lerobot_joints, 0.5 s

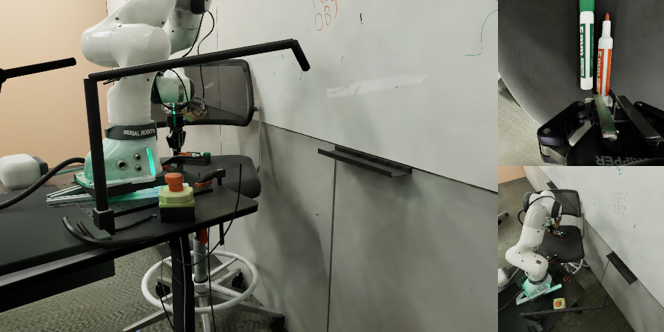R joints 26 46 21 -115 -36 155 -51, 371 436 -42, -1 0 -100, -83 -56 1, 18. Camera -445 -1053 385, 60 75 -28, 78 -63 0
{"j1.pos": 25.6, "j2.pos": 46.2, "j3.pos": 20.7, "j4.pos": -114.8, "j5.pos": -35.6, "j6.pos": 154.9, "j7.pos": -50.8, "grip.pos": 20}

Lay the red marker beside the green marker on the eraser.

{"j1.pos": 26.1, "j2.pos": 46.0, "j3.pos": 20.3, "j4.pos": -114.8, "j5.pos": -36.0, "j6.pos": 154.9, "j7.pos": -50.1, "grip.pos": 34}
